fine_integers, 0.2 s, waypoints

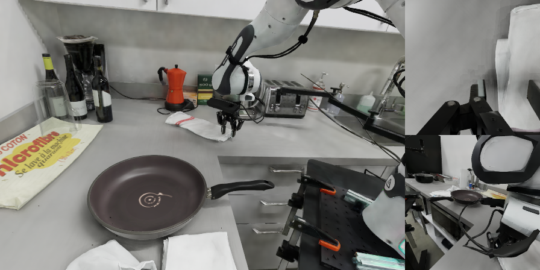R 527 -365 24, -2 -1 -100, 97 -26 -1, 47. Camera 279 519 470, 35 -82 -45, -90 -43 8
52729,-36464,2369,-24925,-19119,358,4657

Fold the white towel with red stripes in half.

52998,-36480,2101,-24726,-19304,11,4657
